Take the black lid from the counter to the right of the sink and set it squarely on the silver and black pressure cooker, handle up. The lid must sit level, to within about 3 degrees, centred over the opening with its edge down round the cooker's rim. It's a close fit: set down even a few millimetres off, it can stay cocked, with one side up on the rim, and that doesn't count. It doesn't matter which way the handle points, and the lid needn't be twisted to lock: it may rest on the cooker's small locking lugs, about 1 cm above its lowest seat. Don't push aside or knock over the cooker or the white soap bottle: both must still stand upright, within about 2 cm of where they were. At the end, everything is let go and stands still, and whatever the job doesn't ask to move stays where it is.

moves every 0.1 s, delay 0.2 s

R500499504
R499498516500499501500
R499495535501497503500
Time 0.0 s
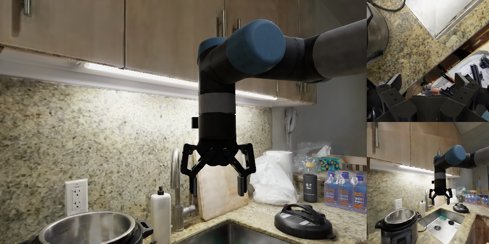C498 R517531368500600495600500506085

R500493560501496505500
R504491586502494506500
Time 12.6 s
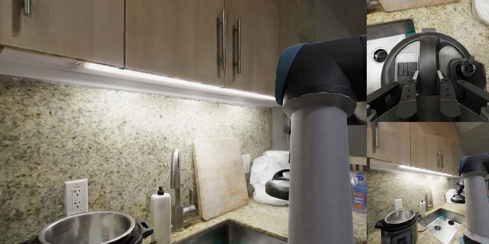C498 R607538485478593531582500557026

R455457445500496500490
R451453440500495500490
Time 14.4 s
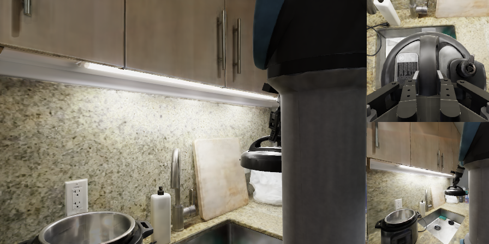C498 R574507445476593528575499566026

hold
hold
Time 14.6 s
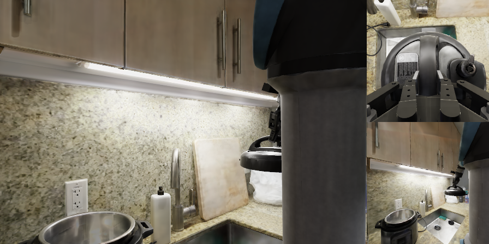C498 R573507445475593528575500567026

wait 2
R493501499
R473503495499499500490
R443507488499498499490
R410512476498496499490
R379516460498495498490
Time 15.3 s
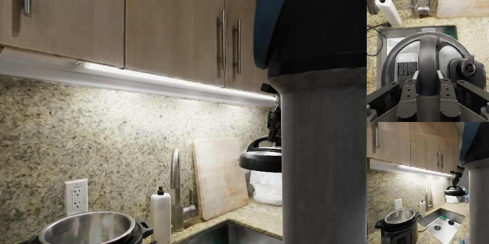C498 R570507444475593528574500567026

R398514464499496499490
R384516448499495499490
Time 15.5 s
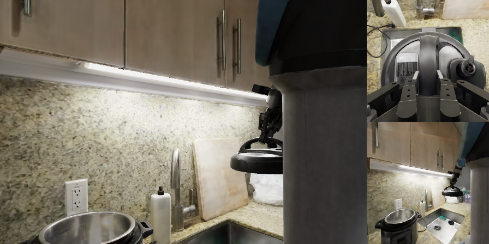C498 R558509442475593526573500568026

R376518432500495499490
R401515442500496499490
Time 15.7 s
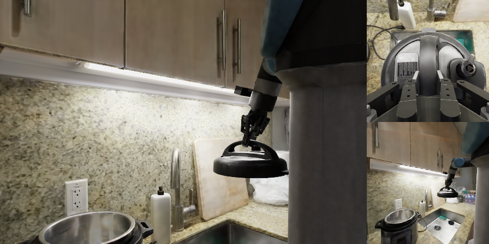C498 R544511437475593525572501570026

R393518426501496499490
R395519414501495500490
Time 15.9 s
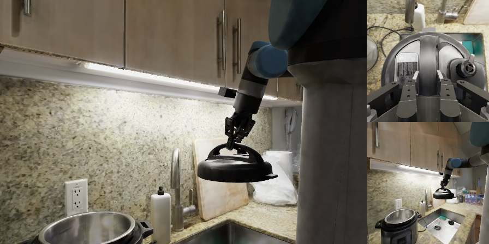C498 R530513430475594524570501571026

R418515429501496500490
R419516420501496501490
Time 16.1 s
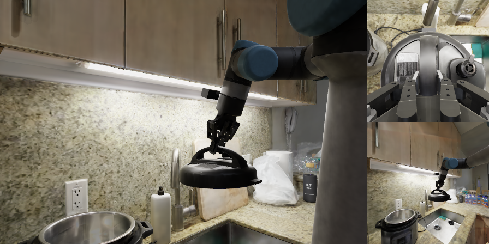C498 R514515419474594524568500573026

R428516419502497501490
R437515421502497502490
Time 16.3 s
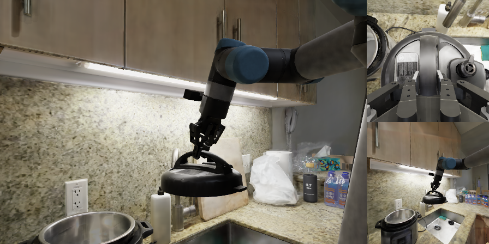C498 R506517412474594524567500574026

R451513434502498502490
R468509454
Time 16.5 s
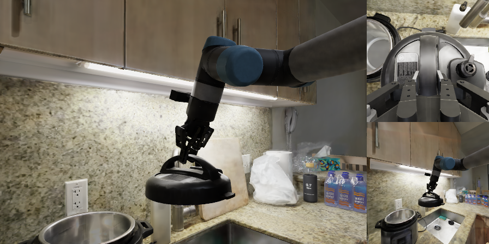C498 R496519401473593524566500575026

R482505472
R491503486
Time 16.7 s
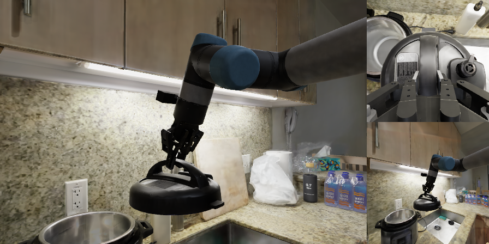C498 R491520395472593524565500576026

R497501494
R499500497
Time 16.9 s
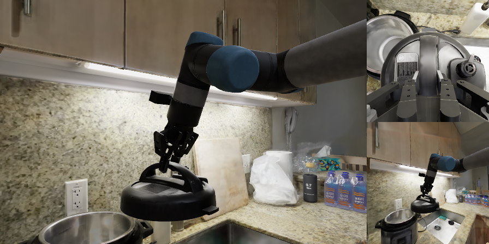C498 R489521392471593524565500576026

hold
hold
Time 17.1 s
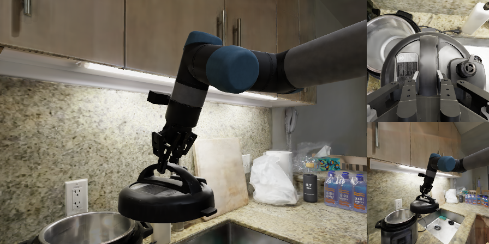C498 R489521392471593524565500576026

hold
hold
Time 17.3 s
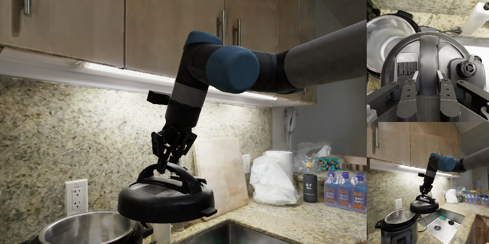C498 R489521392471593524565500576026

hold
hold
